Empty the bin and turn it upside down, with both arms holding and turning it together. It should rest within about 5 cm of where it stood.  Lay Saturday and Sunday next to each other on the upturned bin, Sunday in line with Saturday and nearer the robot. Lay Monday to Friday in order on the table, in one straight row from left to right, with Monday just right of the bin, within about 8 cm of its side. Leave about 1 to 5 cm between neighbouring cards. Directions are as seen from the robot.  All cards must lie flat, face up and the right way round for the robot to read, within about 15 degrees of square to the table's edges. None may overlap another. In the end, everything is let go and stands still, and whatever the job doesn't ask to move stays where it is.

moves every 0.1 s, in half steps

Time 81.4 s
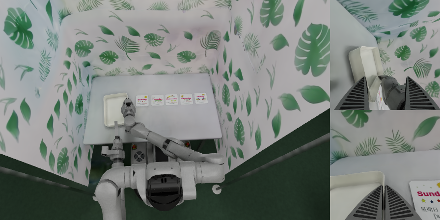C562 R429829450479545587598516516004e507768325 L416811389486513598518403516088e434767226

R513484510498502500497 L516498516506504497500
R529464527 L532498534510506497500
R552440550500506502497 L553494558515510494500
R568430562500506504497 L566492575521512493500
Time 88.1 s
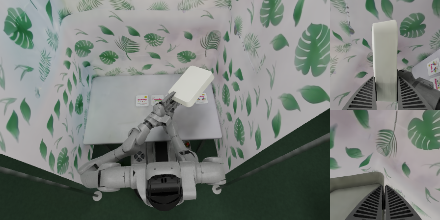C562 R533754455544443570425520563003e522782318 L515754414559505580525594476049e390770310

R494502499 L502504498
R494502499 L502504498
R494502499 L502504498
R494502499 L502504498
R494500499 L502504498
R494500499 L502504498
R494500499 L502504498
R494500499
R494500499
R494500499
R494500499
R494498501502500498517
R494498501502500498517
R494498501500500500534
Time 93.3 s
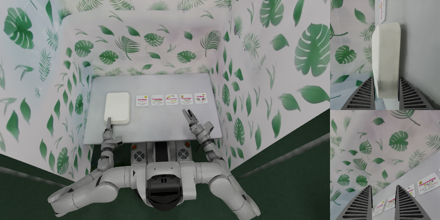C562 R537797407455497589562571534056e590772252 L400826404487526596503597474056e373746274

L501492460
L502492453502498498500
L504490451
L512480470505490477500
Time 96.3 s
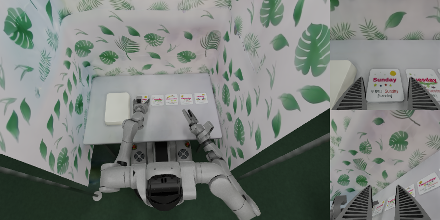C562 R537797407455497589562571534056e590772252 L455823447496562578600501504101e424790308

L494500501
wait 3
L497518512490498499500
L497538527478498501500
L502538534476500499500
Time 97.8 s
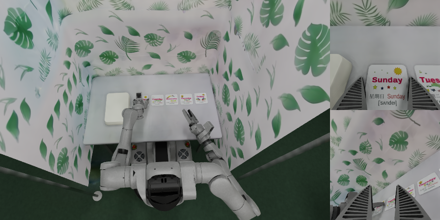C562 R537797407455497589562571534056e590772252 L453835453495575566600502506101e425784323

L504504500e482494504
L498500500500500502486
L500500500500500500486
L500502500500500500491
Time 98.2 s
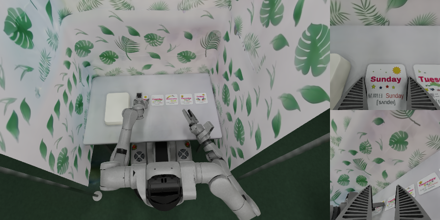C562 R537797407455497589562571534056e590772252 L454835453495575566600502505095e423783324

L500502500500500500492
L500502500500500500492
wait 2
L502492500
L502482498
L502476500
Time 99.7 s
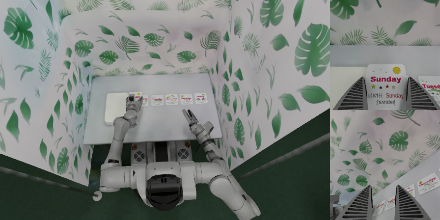C562 R537797407455497589562571534056e590772252 L440815445494561579600501507095e410785307

L400508410
L398508410
L400510410e414452392
L407514413494500501490e417438397
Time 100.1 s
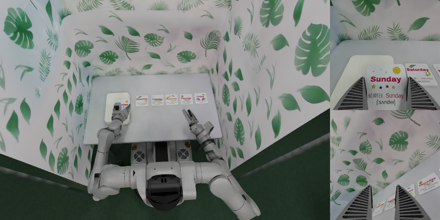C562 R537797407455497589562571534056e590772252 L419816428494562578600501507095e397780287

L403516417494500503490
L443534447488502501490
L484556470480502500490
L499538492486500500490
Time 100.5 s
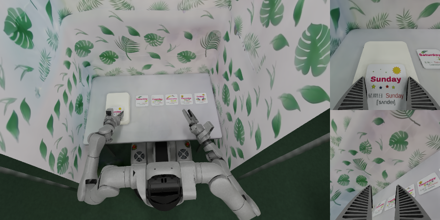C562 R537797407455497589562571534056e590772252 L409822419493568573600502507094e389773279

L500514502e477476509
L504506501e474474499
L496504499
hold
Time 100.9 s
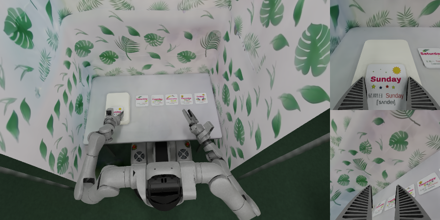C562 R537797407455497589562571534056e590772252 L408824419493569572600502507094e386770280

L504502498
hold
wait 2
L502500500500500498514
L502500502500500500509
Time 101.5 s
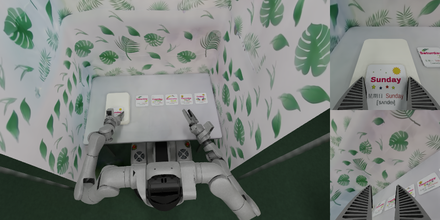C562 R537797407455497589562571534056e590772252 L409824419494569572600502507099e387771280

L515476510510500501506
L529452521520500502500e498494480
L576468543514502498500e514518533
L609492563
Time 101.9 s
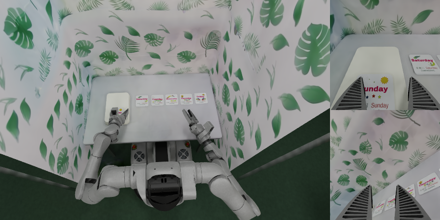C562 R537797407455497589562571534056e590772252 L420820424494564577600502507103e389773284

L619486584
L620478592
L620482592
L620486590504502500500
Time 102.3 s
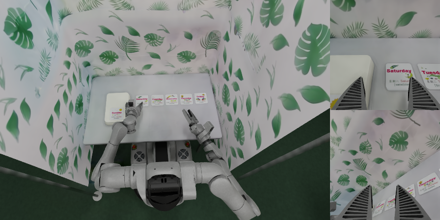C562 R537797407455497589562571534056e590772252 L445821440494564577600502506103e402781305

L585506566e574522563
L548524543e556520525
L528528515
L513510504
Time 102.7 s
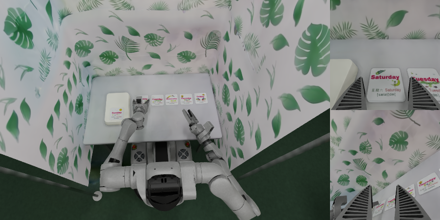C562 R537797407455497589562571534056e590772252 L454824446494563578600502506103e412784313

L500496504
L502496502
L500498502
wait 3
L498516516490498499500
L497536529480498498500
L496536537476498499500
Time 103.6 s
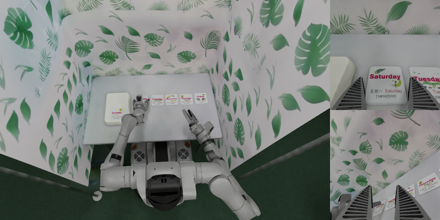C562 R537797407455497589562571534056e590772252 L454829450494570572600502506103e415783318

L498534534476500499500
L501520522488500499500
L499508510
L500512502
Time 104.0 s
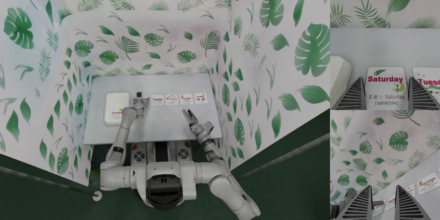C562 R537797407455497589562571534056e590772252 L453833454494575566600502506103e418780326

L500514500e508504497
L500514498e507506495
L503516496
L500512496
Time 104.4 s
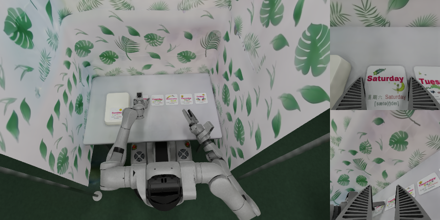C562 R537797407455497589562571534056e590772252 L453835454494575566600502506103e418781326

L500506498
L500504498498500500484
L500504498498500500484
L500502498500500500493
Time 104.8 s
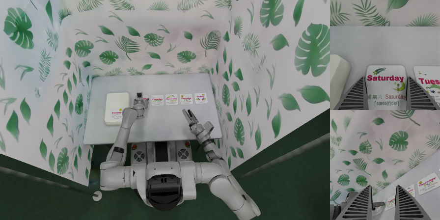C562 R537797407455497589562571534056e590772252 L454835454494575566600502506093e418780326

L500504496500500500494
L500504496500500500494
L500504498498500500494
L500502498498500500504
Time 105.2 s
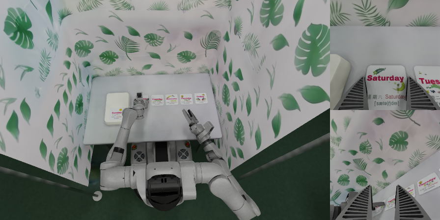C562 R537797407455497589562571534056e590772252 L453835454494575566600502507093e418781326

L500492498
L500484498
L500476500
L502470502
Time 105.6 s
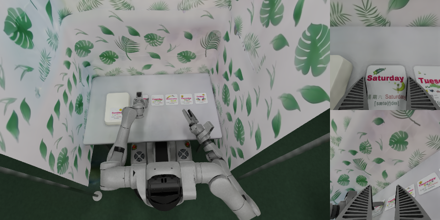C562 R537797407455497589562571534056e590772252 L453833453494576565600502506093e419781326

L502456504510500499500
L502442504520500500500
L484432500524500501500
L471428495526502501500
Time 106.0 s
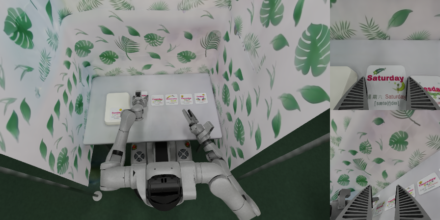C562 R537797407455497589562571534056e590772252 L452821454494566575600501506093e415782321

L421454494518500502500
L376484489506498501500
L359498487
L363498485
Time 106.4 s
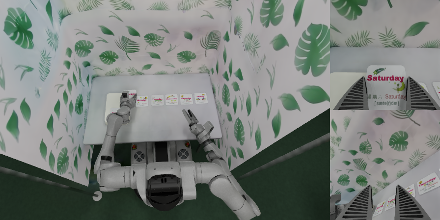C562 R537797407455497589562571534056e590772252 L432816453494562578600501507092e403779313

L365504484
L367506486496500500500
L416530490488500499500e449454496
L463546494482500500500e473464527
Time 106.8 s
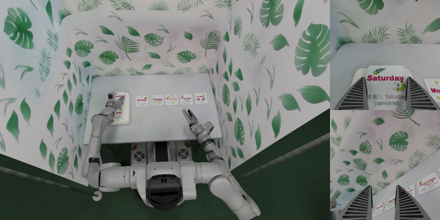C562 R537797407455497589562571534056e590772252 L409820450494567574600501507092e389771307

L488532501488500501500
L493512505
L500504502
hold
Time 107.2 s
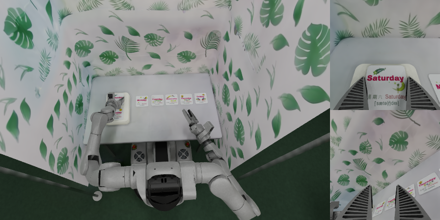C562 R537797407455497589562571534056e590772252 L407824450494569572600502507092e388769309

hold
hold
L502498502500500500514
L502498502500500500511
L502472498510500501507
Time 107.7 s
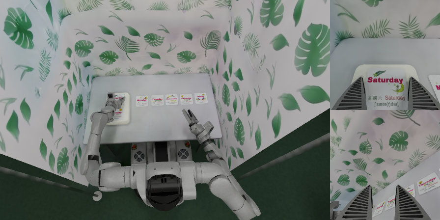C562 R537797407455497589562571534056e590772252 L407823450494569572600502507102e388769310

L501448492520500502500
L496434454522500501500e475496410
L498436418522502501500e473492380
L496456384514502502500
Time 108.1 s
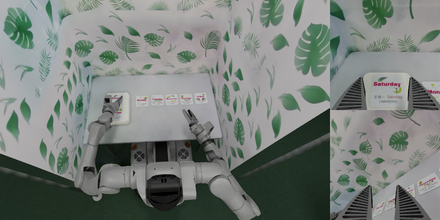C562 R537797407455497589562571534056e590772252 L406807441493555583600501508102e385768290

L501480365506502501500
L505488358504502500506
L506490356504502500506
L505492358504502500506
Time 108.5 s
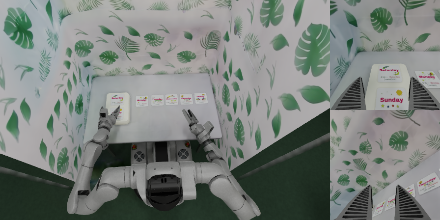C562 R537797407455497589562571534056e590772252 L405800415493549587600502507106e385762261

L505492360504502500500
L502496389
L502502417498498498500
L499502458
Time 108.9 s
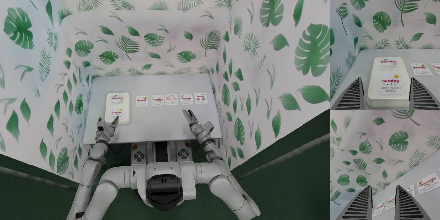C562 R537797407455497589562571534056e590772252 L405798397493548587600502507108e391753239

L498502484
hold
hold
hold
hold
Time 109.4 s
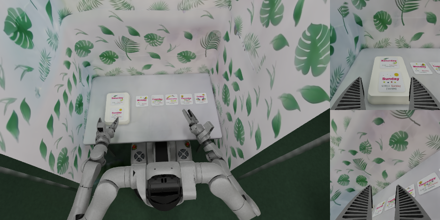C562 R537797407455497589562571534056e590772252 L405798396493548587600502507108e392752237

hold
hold
hold
hold
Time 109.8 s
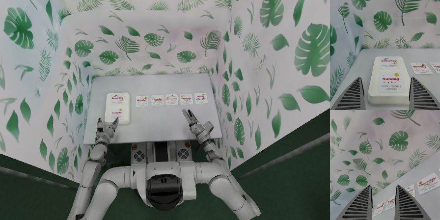C562 R537797407455497589562571534056e590772252 L405798396493548587600502507108e392752237

hold
hold
hold
hold
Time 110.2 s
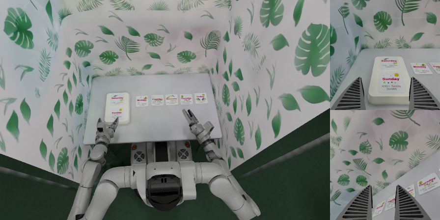C562 R537797407455497589562571534056e590772252 L405798396493548587600502507108e392752237

hold
hold
hold
hold
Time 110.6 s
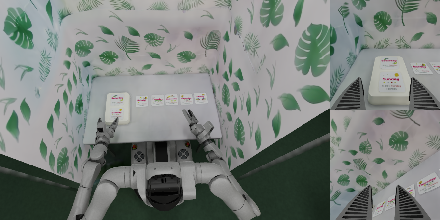C562 R537797407455497589562571534056e590772252 L405798396493548587600502507108e392752237

done
